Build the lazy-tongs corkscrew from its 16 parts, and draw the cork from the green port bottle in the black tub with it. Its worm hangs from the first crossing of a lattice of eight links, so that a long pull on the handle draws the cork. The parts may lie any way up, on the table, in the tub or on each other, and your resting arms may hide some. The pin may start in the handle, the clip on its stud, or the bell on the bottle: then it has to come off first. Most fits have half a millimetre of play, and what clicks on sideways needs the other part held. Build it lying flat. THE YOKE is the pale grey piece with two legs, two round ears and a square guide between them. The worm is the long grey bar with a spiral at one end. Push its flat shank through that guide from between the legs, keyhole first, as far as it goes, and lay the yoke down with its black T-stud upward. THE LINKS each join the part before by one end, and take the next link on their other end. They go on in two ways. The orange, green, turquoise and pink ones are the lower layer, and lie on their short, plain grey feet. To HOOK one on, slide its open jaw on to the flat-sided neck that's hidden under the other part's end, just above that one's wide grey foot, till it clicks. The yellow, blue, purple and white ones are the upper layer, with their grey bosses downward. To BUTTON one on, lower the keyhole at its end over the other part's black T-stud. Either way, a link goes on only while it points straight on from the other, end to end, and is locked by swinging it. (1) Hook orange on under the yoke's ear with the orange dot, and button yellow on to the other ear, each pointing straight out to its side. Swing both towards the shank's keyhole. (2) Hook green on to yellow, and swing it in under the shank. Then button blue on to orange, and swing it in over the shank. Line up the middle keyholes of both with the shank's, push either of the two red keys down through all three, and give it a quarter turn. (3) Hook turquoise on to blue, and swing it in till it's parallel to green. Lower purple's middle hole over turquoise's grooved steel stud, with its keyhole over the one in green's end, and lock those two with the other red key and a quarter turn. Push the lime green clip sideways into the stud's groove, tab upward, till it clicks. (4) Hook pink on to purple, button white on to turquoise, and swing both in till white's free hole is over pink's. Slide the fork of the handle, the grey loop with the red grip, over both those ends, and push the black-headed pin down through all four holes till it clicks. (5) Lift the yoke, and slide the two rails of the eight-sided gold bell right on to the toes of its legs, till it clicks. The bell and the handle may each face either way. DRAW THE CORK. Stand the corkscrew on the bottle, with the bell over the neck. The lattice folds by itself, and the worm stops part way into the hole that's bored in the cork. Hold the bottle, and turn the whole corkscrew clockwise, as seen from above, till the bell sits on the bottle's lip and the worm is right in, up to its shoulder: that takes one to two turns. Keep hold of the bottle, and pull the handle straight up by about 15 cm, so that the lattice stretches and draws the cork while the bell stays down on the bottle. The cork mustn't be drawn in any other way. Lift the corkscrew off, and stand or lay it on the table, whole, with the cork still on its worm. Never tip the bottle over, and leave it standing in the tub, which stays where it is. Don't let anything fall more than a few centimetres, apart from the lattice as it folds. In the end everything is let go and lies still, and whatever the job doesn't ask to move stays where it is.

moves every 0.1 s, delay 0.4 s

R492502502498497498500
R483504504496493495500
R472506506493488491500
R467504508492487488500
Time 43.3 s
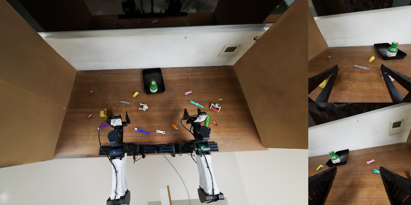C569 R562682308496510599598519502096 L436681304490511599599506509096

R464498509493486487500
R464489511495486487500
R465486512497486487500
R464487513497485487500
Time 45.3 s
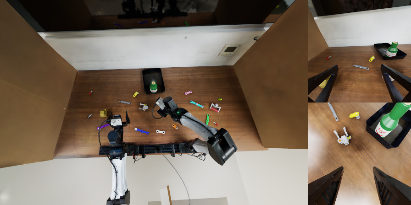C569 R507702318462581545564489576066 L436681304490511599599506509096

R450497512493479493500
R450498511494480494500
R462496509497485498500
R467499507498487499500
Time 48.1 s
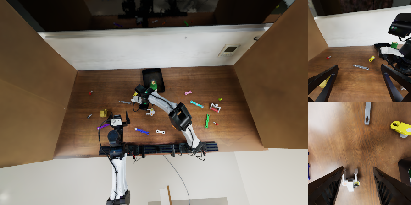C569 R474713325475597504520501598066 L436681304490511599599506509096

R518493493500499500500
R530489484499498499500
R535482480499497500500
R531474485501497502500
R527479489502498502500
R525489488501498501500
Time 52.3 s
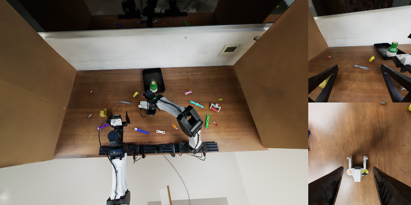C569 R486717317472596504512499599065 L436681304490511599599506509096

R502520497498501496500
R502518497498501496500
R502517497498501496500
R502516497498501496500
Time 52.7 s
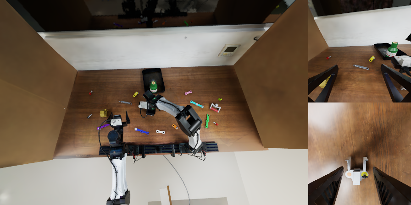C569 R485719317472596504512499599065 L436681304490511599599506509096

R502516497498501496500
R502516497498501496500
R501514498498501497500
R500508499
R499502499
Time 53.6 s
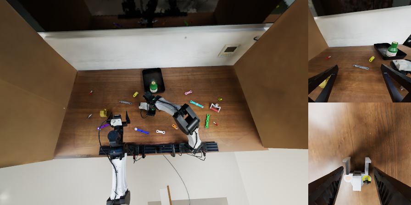C569 R486724316475597502513501599065 L436681304490511599599506509096

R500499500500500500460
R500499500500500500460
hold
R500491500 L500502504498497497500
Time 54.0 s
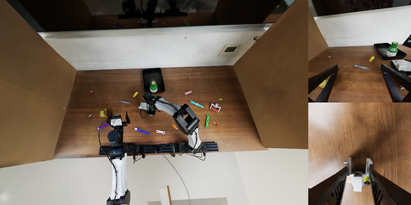C569 R486724316475597502513501599046 L436681304490511599599506509096

R500484500 L501505507495494495500
R499471501 L499510512491489491500
R496457504 L493508514491483488500
R493446508504500504490 L489502515491478487500
R490438511506500506490 L488495516493476486500
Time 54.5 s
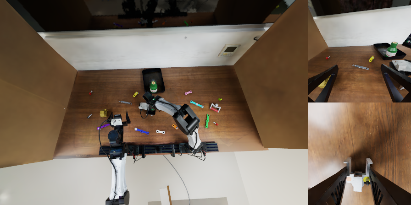C569 R486724316475597502513501599046 L438681305491513599599506508096

R499446512506504504490 L488491517495475486500
R510458512505508501490 L489491518496475486500
R525469511503514496490 L491492519497475486500
R533472512502518492490 L492494520496476485500
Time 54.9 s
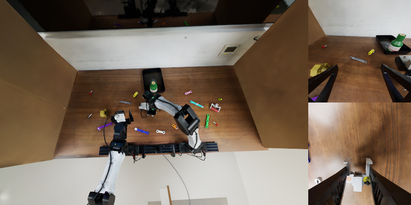C569 R488718314480598497513506599046 L440690309484532593598500517096

R538470514503521491490 L494495520496476485500
R538469516504522491490 L496495521497477485500
R533469516505520493490 L497493523499477485500
R530471516505518494490 L497495523498477485500
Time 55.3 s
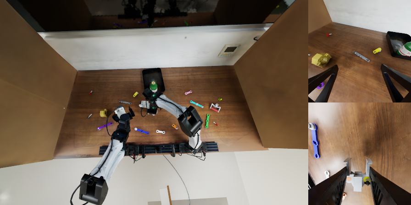C569 R492711313485599496520507598046 L438694313469548582592494538096

R518474514506512497490 L498497524497478485460
R508477512506507500490 L499498525498478486460
R501479511507504503490 L499499525497478486460
R500479509506502503490 L500501524497478485475
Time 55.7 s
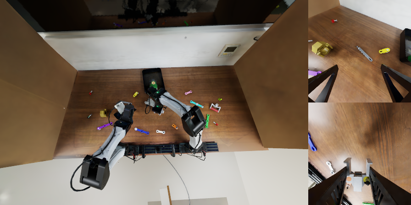C569 R505708314499600494539506592046 L437698318460563566581492558096

R500480509506502503490 L501502525497479485486
R500480509506502503490 L502504526496479485500
R500482508505501503490 L502505525495479485500
R501489505503501502490 L502506525495479485500
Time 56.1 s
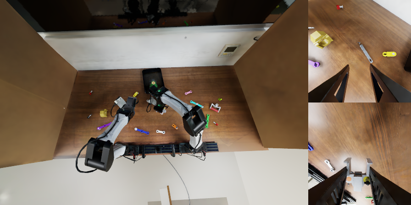C569 R508707315503600494546504589046 L438701322455575548567492574041

R501497502 L503507525495479485500
L503508525495479485500
L502511523496482487500
L500513521497484489500
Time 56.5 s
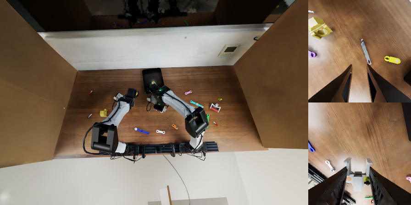C569 R508702317500600499547501588046 L438704328457586529550495586033

L499513517497487491500
L499508513499491494500
L499506510501494497500
L498505508502496498500
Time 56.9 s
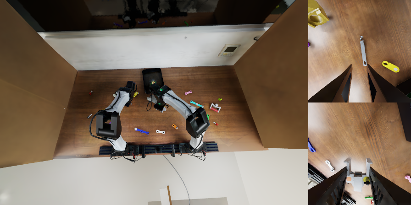C569 R508702317499600500547500588046 L438708333465593513533499594033

L496507507501497499500
L495509507501497499500
L494510506
L494511505
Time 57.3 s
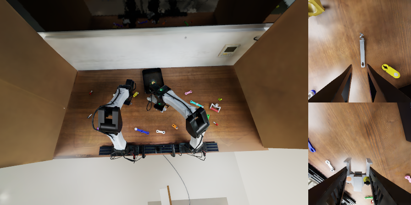C569 R508702317499600500547500588046 L439711335469595508526500597033

L494510503
L495509501
L496508500
L497507499
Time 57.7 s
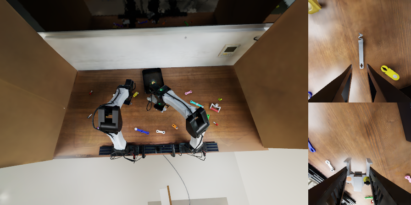C569 R508702317499600500547500588046 L438713337470595509525499597033

L497507499
L497506499
L498503499
L499502499
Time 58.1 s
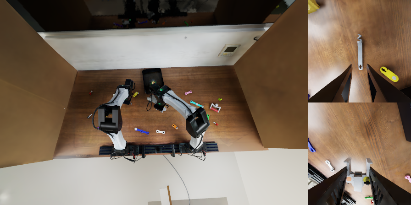C569 R508702317499600500547500588046 L438714337470595509524498597033

hold
hold
hold
hold
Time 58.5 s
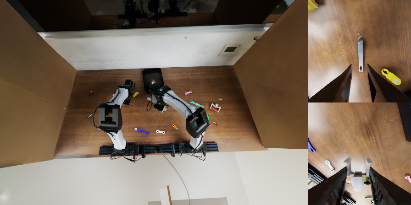C569 R508702317499600500547500588046 L437715337470595508523499597033

L493505503
L487510506499499501500
L488509504
L491510504
L494506508
L494507506
L494508503
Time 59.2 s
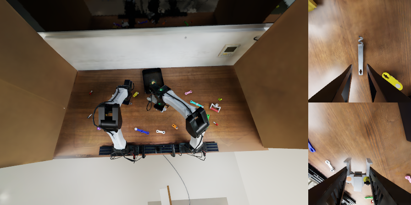C569 R508702317500600500547500588046 L435718338470595506521500598033

L496506501
L497506500
L496506500
L496507500
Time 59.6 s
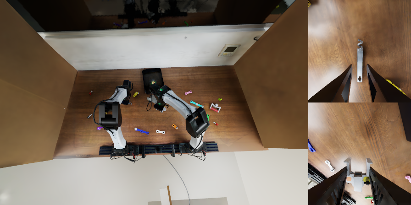C569 R508702317500600500547500588046 L432721339470595507520499598033

L496505500
L498504500
L498504500
L498502500
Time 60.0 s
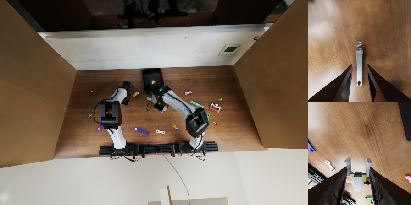C569 R508702317500600500547500588046 L431723340470595507520499598033

L498501499
hold
hold
L499500500500502500467
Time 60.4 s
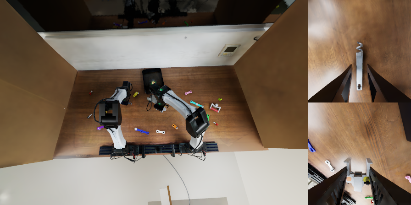C569 R508702317500600500547500588046 L431725340470595507520499598033

L499500500500502500467
L500499500499501500487
L500499499499501501487
L500499500500500501487
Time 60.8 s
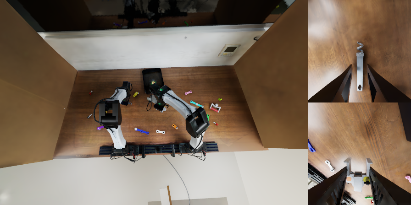C569 R508702317500600500547500588046 L431725340470595507521499598023

hold
hold
hold
hold
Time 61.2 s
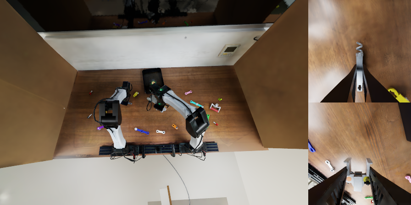C569 R508702317500600500548501588046 L431725340470595507522500598013

R499496497497502504490 L500491500
R498493495495505507490 L500484500
R496488492492509512490 L500471501
R492483489489512517490 L501458508504500500490
R490478486488514520490 L501446516507500499490
R488473485488514522490 L501439520510500499490
R487470482488515523490 L508447518514502496490
R488470480487515524490 L515459513516504492490
R489473478485515523490 L525466506518507487490
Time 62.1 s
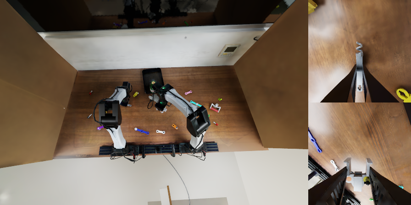C569 R509701316492599491554512583046 L430722335469595498522509597013

R489474477484514523490 L532471499518510483490
R488474477484514523490 L535473495517511480490
R488473478485514524490 L536472495517512479490
R488471480486515524490 L538472495517513479490
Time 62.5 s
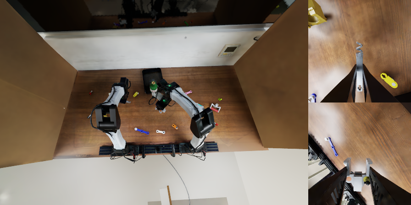C569 R507695314471594484562532572046 L431710338472596508523499597013

R488471481486515524490 L539472495517513479490
R488470480485515524490 L540472495517514478490
R489470480484514524490 L540472494518514478490
R490470480483514524490 L540472493518514478490
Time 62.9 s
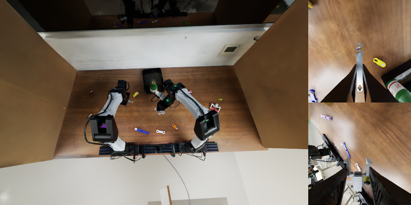C569 R506690310451584477564553556046 L439704336488596525529479593013

R490470480483514524490 L540471492517514478490
R491469479483514524490 L540470492517514478490
R492469478482514523490 L539470492517514478490
R494469477480513523490 L540469490517515478490
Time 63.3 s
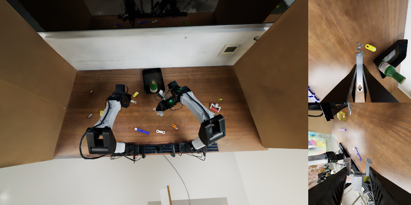C569 R503684307431569478559571540046 L448699334509591541534458584013

R495471476478513522490 L541469489517515478490
R496473475476512522490 L541469488517515478490
R496475473474511521490 L542469486516515477490
R497479472471509518490 L541469484515515477490
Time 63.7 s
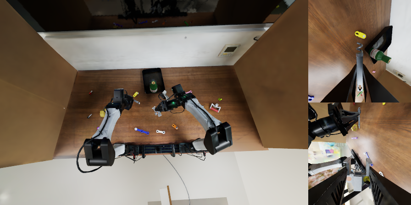C569 R501678305415550485546585525046 L457693331530579553533439572013

R499484472468508516490 L541469483515516477490
R498490474470505512490 L541469482514516477490
R499496478472503509490 L541470480513516477490
R499500484479501505490 L540471479512516478490
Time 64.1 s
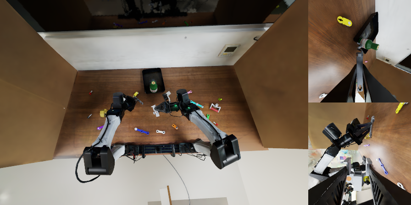C569 R499669303404526497525595516046 L466687330549561562528421555013

R500503487485501502490 L539472478511516478490
R500503489491500500490 L538473478511517479490
R500501490496500500490 L536476477509517479490
R500501491 L532485475504515483490
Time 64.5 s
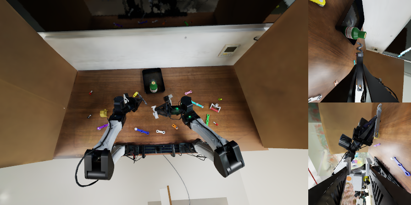C569 R498664299401511500511599496046 L476680328566537565517408536013

R500501491 L527492473500513486490
R500502493 L522491475500511489490
R500502496 L517492480500509492490
R500501498 L513494482499507495490
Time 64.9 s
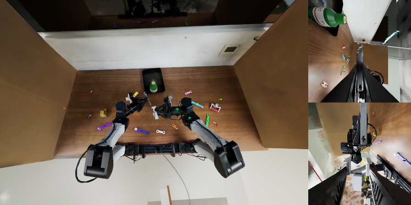C569 R498664298400510500510599487046 L486671324578510561501401515013

L510495483499506497490
L508493483500505497490
L507489483502504497490
L507488483502504498490
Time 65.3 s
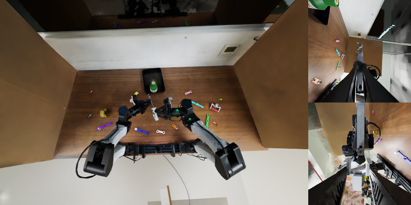C569 R498664296400510500510598486046 L491670319583501556492401513013

L506488484502503498490
L505489487503503498490
L504491490502503498490
L504492492502503498490
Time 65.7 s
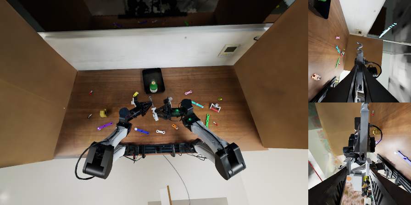C569 R498664296400510500510599486046 L493670315585501553492402515013

L504491493502503498490
L504491493502503498490
L504491493502503498490
L503492494502502498490
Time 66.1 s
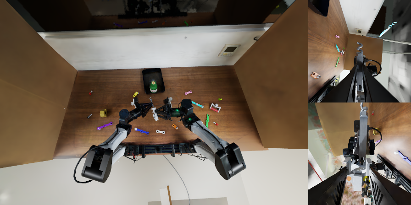C569 R498664296400510500510599486046 L493670314585501553492401515013

L502494495
L501497497
hold
hold
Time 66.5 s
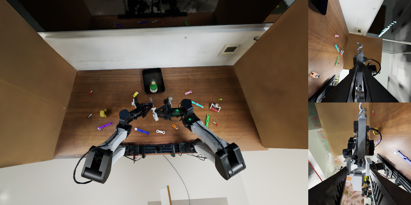C569 R498664296400510500510599486046 L494669313585500553491401514013

hold
L499500498500501500490
L498499497500502499490
L497499496
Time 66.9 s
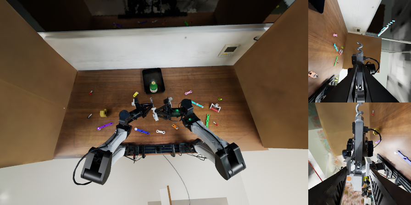C569 R498664296400510500510599486046 L494668312585498552490401514013

L498499494500504499490
L498499496
L498499498
L498500500
L497500501
L497500501
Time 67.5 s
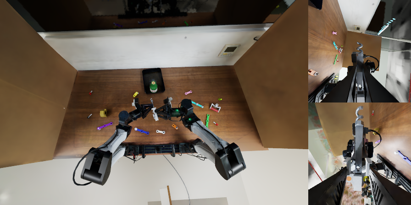C569 R498664296400510500510599486046 L494667310587497549489402514013

L497501501
L498500501
hold
hold
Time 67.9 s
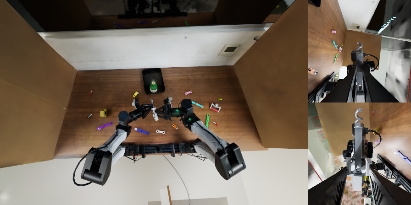C569 R498664296400510500510599486046 L494667310588497548489402514013

hold
hold
L501500499
L502500498
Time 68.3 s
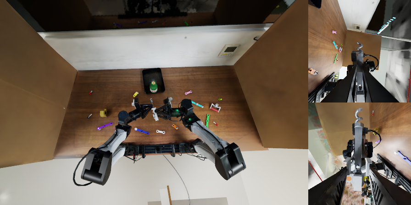C569 R498664296400510500510599486046 L494667310588497548489402514013

L502500497
L502501497
L502502497
L502502497
L502502497
L502502496
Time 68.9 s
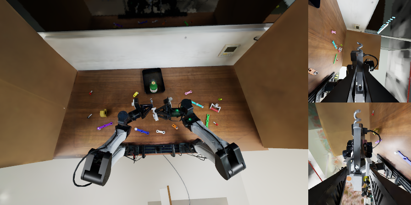C569 R498664296400510500510599486046 L494666310588496548489401513013

L503502496
L503501496
L504501495
L504501494
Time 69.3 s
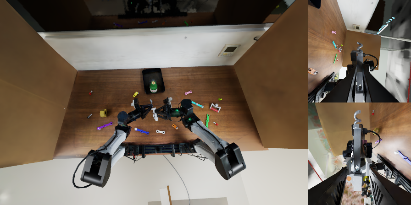C569 R498664296400510499510599486046 L493666309587497549489402513013

L504501495
L505501495
L505502495
L505501495
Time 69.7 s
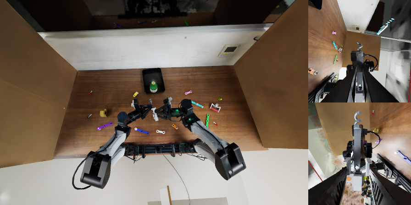C569 R498664296400510499510599486046 L493666309586497550489402513013

L504502495
L504501496
L503501497
L502500498
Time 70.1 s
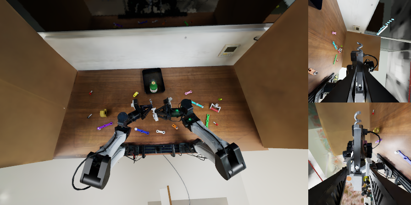C569 R498664296400510499510599486046 L493666309586497551488402513013

hold
hold
hold
hold
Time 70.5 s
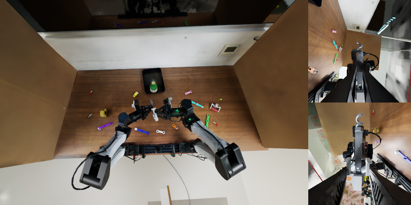C569 R498664296400510499510599486046 L494667308587497549489402514013

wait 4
L499500500
L500500498
L500499496
L500499495
L501499494501499501490
L501499494
L501498495
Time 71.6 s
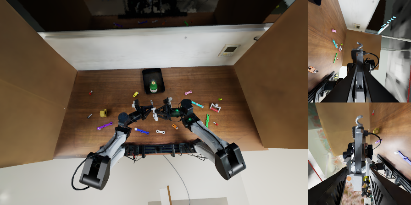C569 R498664296400510499510599486046 L495667307587497549489402514013

L501499496
L501499496501498501490
L501499496
L501499495
